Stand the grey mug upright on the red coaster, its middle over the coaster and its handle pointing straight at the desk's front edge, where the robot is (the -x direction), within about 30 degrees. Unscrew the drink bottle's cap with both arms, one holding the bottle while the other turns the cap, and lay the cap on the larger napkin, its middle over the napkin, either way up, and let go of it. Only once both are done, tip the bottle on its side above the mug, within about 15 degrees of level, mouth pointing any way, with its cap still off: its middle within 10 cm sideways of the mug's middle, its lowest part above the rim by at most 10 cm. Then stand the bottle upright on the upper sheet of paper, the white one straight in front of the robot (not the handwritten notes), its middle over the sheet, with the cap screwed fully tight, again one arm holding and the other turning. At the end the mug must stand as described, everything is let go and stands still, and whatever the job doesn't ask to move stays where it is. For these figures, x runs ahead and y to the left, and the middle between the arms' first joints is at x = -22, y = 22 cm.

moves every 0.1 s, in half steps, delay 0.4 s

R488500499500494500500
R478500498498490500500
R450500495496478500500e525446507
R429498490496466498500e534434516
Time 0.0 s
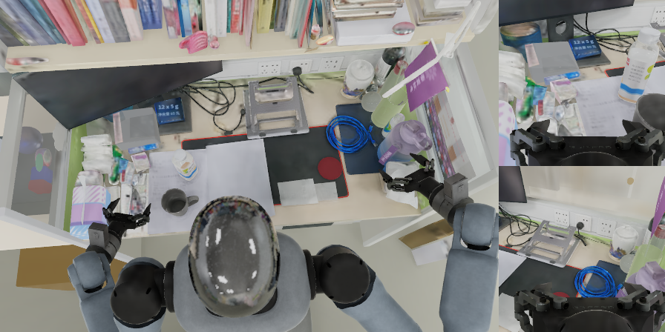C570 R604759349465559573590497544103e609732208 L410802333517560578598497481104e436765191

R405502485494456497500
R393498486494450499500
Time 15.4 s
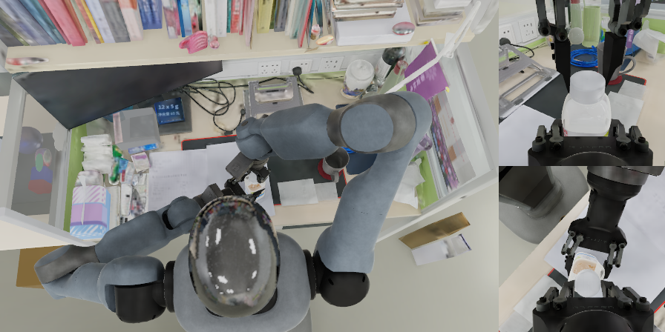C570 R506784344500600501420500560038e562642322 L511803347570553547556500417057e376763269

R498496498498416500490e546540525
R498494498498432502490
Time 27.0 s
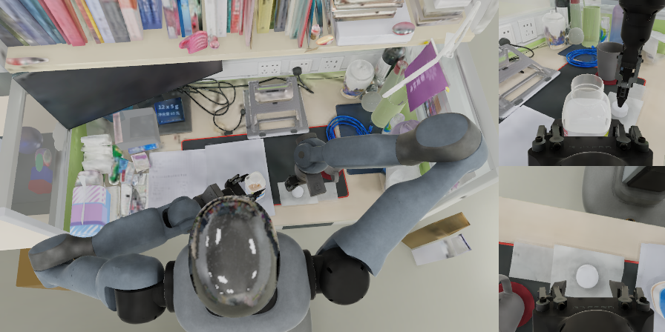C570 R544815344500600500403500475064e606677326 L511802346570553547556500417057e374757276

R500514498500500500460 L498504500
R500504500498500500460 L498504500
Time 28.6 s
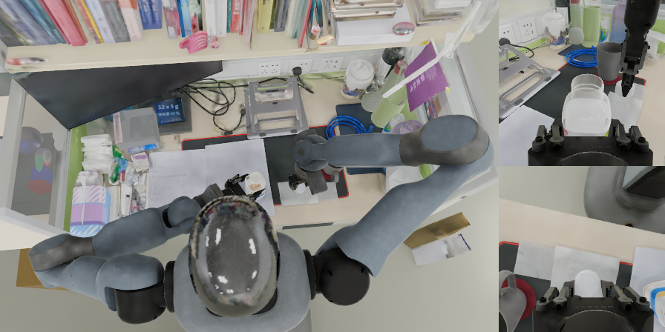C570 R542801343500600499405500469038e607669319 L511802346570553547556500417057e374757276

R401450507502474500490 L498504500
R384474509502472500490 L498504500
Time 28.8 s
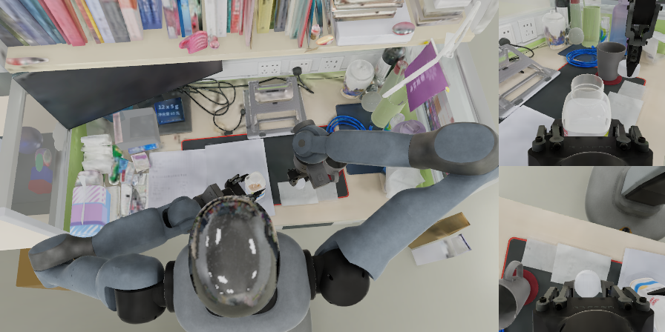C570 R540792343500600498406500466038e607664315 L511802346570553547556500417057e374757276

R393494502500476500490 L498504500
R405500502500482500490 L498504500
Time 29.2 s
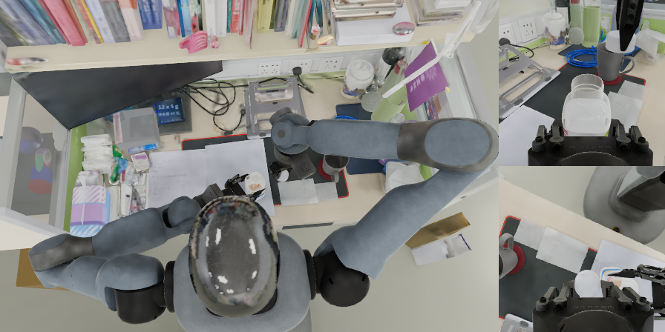C570 R520777344500600500415500448038e593653319 L511802346570553547556500417057e374757276

R481500504 L498504500
R492500503 L498504500
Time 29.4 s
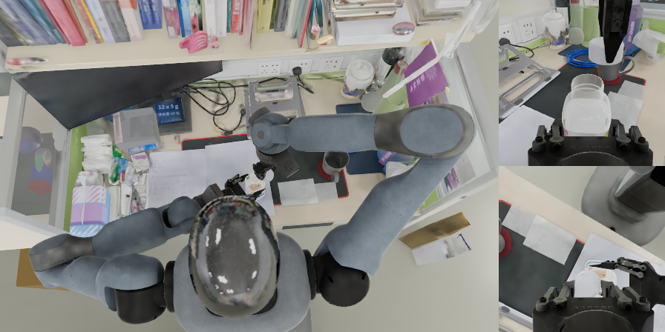C570 R513777343500600499418500443038e586652323 L511802346570553547556500417057e374757276

L498504500
L498504500
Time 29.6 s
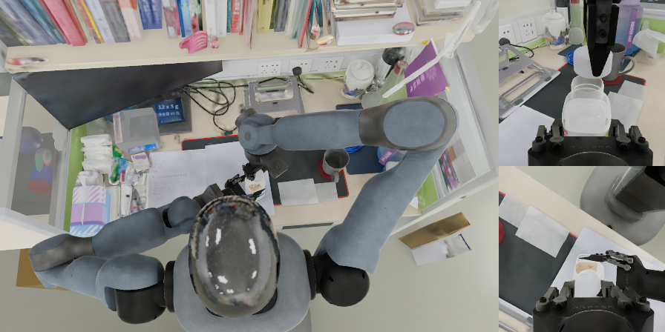C570 R507777343500600500420500440038e580651326 L511802346570553547556500417057e374757276

L498504500
L498504500
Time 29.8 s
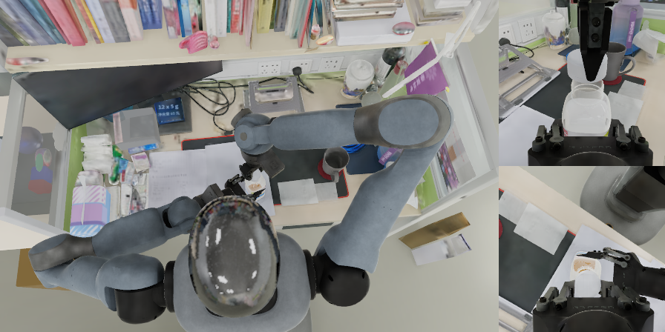C570 R505777344500600500421500439038e578651327 L511802346570553547556500417057e374757276

L498504500
L498504500
R504510500 L498504500
R506522499 L498504500
R506528497 L498504500
R504528496 L498504500
R502520498500518500490 L498504500
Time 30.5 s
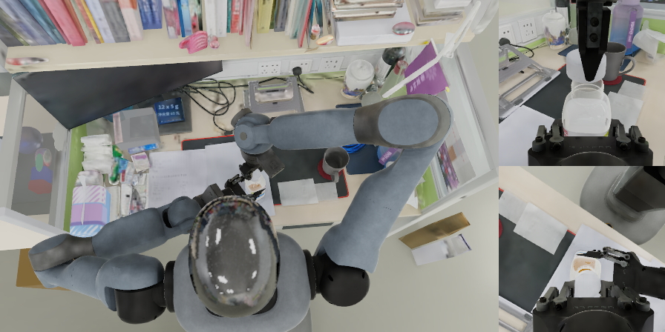C570 R505777344500600500421500439038e578652327 L511802346570553547556500417057e374757276

R500510500500536500490 L498504500
R502506500500560500490 L498504500
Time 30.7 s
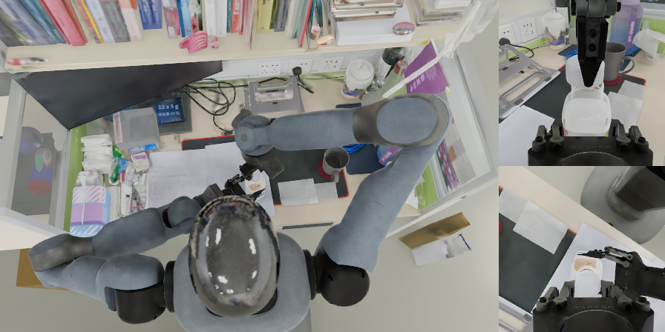C570 R506780344500600501421500439038e578653328 L511802346570553547556500417057e374757276

R502506500500578500490 L498504500
R502504500500590498490 L498504500
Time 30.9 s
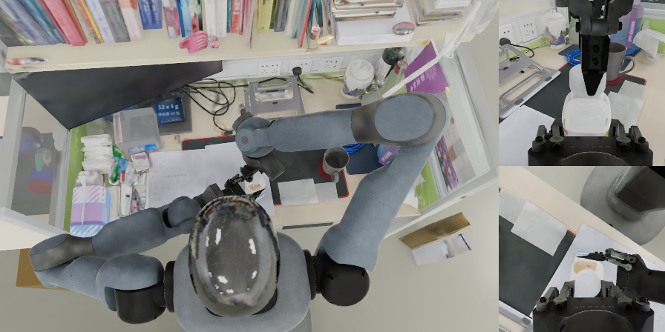C570 R506782344500600500419500441038e578654329 L511802346570553548556500417057e374757276

R502502500500598498490 L498504500
R502502500500602500490e513514506 L498504500
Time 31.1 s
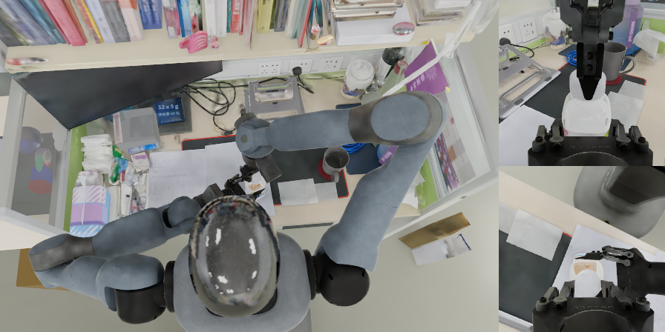C570 R506783344500600500410500456038e576653329 L511802346570553548556500417057e374757276

R504500500500602500490e525522511 L498504500
R504500500500596500490 L498504500
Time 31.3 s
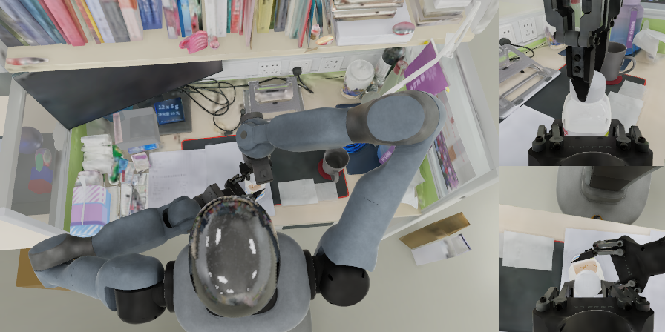C570 R506784344499600500401499487038e574651328 L511802346570553548556500417057e374757276

R504500500500588500490 L498504500
R504500500500582500490 L498504500
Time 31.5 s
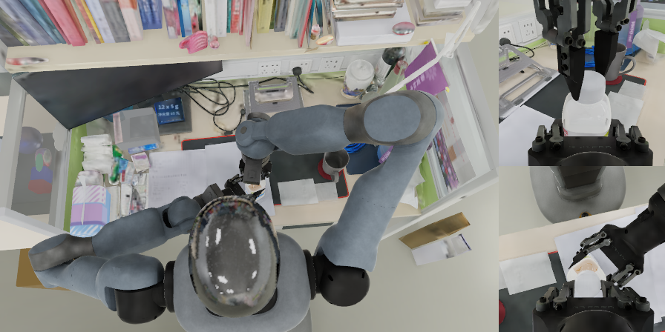C570 R506784344500600500403500524038e573651328 L511802347570553548556500417057e374757276

R504500498498576500490e493490493 L498504500
R504500498498564500490e456450475 L498504500
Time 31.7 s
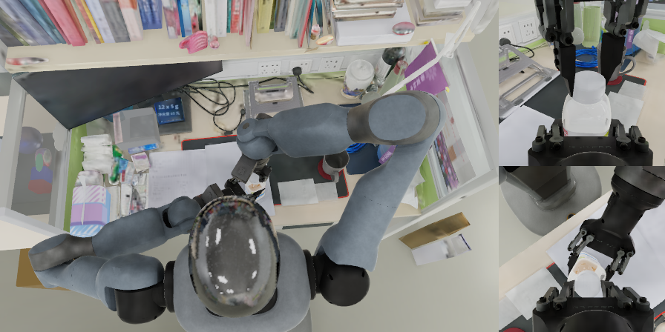C570 R506784344500600500419500558038e576653329 L511802347570553548556500417057e374757276

R506498501500554498490 L498504500
R506498501500538498490 L498504500
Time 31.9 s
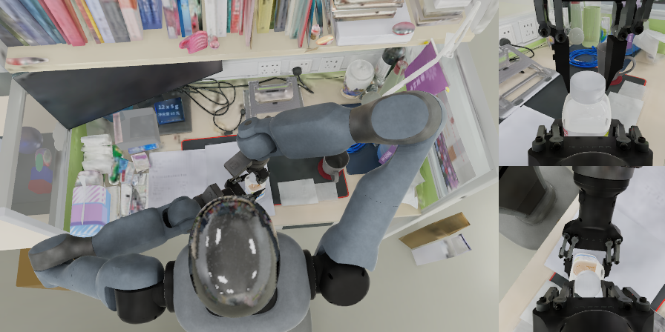C570 R506784344500600501441499581038e577654330 L511802347570553548556500417057e374757276

R506500501500524498490e464468480 L498504500
R506500501500510498490e472476485 L498504500
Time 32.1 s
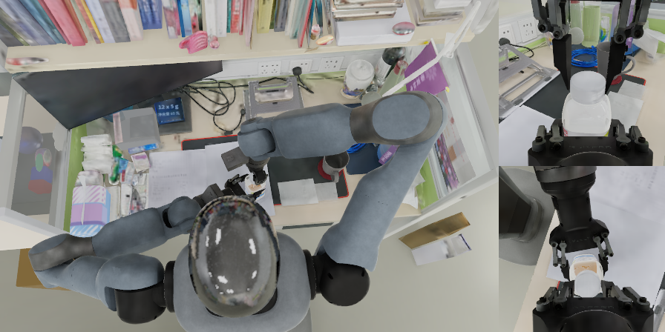C570 R506784344499600500465500594039e576653329 L511802346570553547556500417057e374757276

R508500501 L498504500
R506500499 L498504500
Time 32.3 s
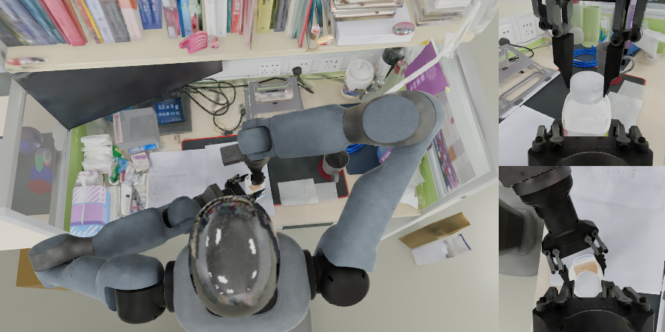C570 R506784343499600500482500598039e571648327 L511802346570553547556500417058e374757276

R506500499 L498504500
R506500499 L498504500
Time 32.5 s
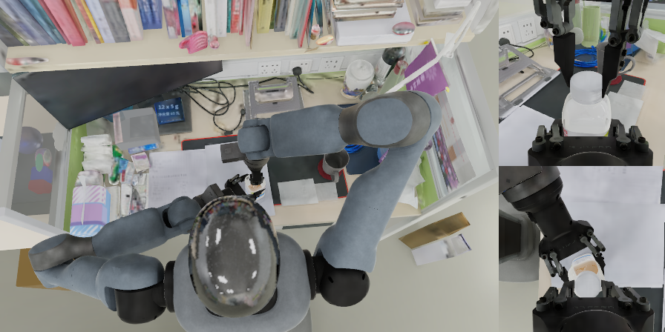C570 R506784344499600500489500599038e568646325 L511802346570553547556500417057e374757276

R506500499 L498504500
R506500499 L498504500
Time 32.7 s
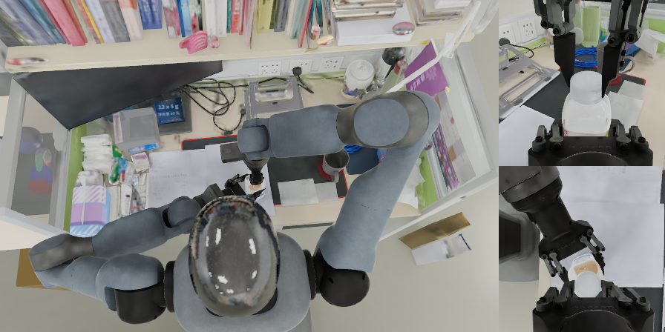C570 R506784344499600500488500599038e568645325 L511802346570553547556500417057e374757276

R506500499 L498504500
R506500499500502498537 L496504500500500500540
R506500499500502498537 L496504500500500500540
R504500500500500500533e462472478 L498502500500500500540
R498498500500500500514e449464472 L506492499500500498524
R502486502 L499486494500500498510e491482509
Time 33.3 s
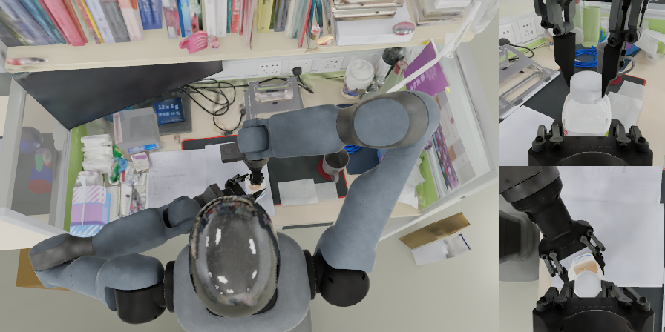C570 R506784344500600500489500599040e568645325 L511803346570553547556500417059e374757276

R498478500 L489482489e481470504
R498456504e480458447 L466470478
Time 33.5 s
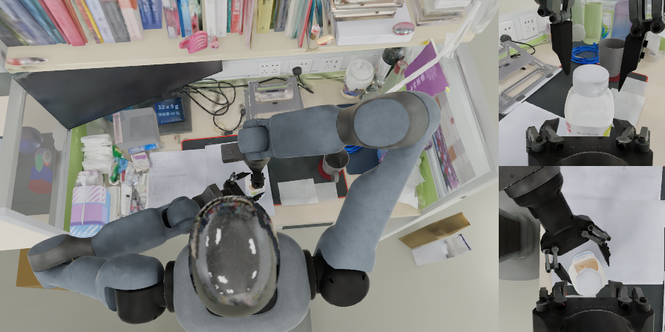C570 R507784343500600500489500599066e566644324 L510804347569554548556500417086e373756275

R498438504e479448431 L453460467
R497446508 L450454460
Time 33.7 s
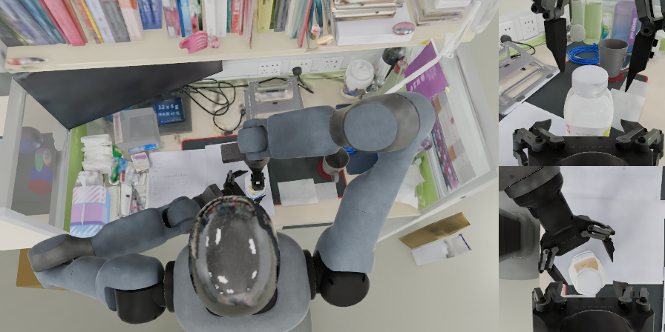C570 R507784343501600500489500599074e563641321 L510803346570554547557499418102e372755276

R495464508 L452452460
R498482504 L465464470
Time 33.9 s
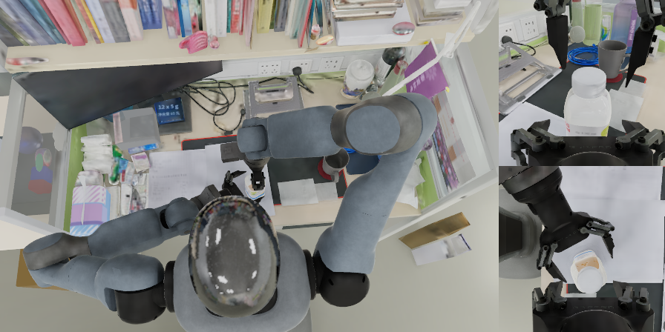C570 R507781343501600499489501599074e563639319 L508802345570554548557500418103e370752275

R496492504e473480473 L480474482
Re470482479 L493486491
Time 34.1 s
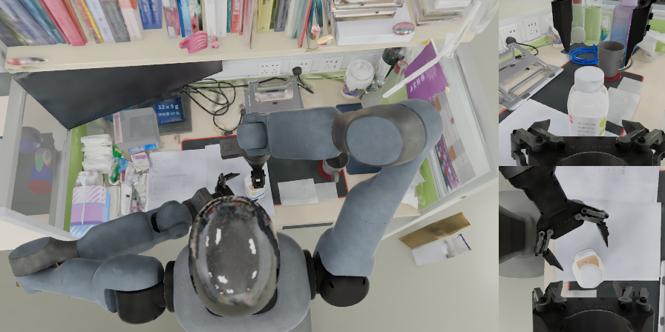C570 R507775343501600500489500599074e562635314 L502798342569554548557500418103e366745271

L498492498
L502496500
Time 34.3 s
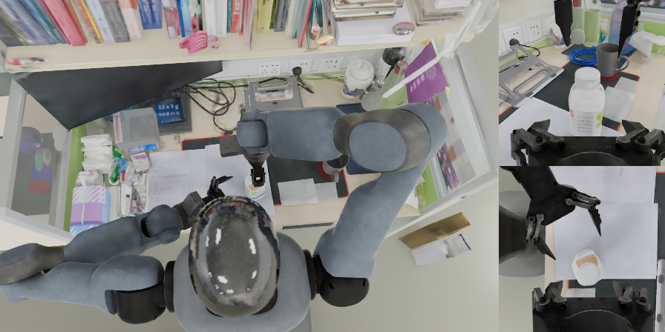C570 R507772343501600500489500599074e562634311 L498794338570554548557500418103e363738266

hold
hold
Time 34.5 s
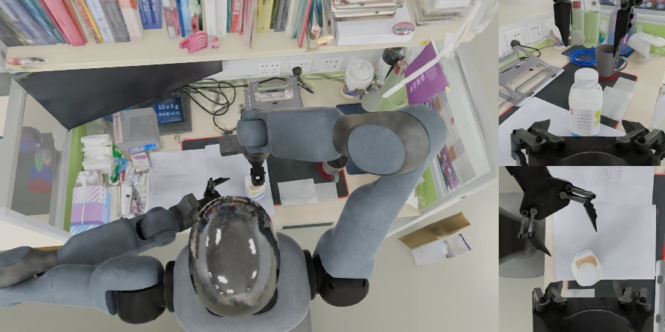C570 R507772343501600500489500599074e561633310 L496792336570554548557500418103e361734264

hold
hold
